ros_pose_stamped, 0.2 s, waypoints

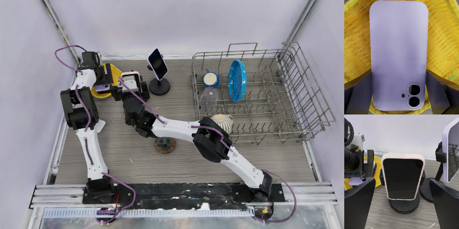R 406 210 217, 99 14 7, 14 -99 2, 87. L 561 403 32, 59 9 -81, 17 -99 2, 76. Camera -173 32 968, 50 1 -87, -1 -100 -1
right_pose: {position: {x: 0.4063, y: 0.2095, z: 0.2175}, orientation: {x: -0.680, y: -0.053, z: -0.730, w: 0.045}}
right_gripper: {position: 0.0868}
left_pose: {position: {x: 0.5610, y: 0.4032, z: 0.0324}, orientation: {x: -0.947, y: -0.083, z: -0.311, w: 0.019}}
left_gripper: {position: 0.0760}

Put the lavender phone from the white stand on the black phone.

right_gripper: {position: 0.0870}
left_pose: {position: {x: 0.5624, y: 0.4000, z: 0.0292}, orientation: {x: -0.939, y: -0.080, z: -0.333, w: 0.026}}
left_gripper: {position: 0.0351}
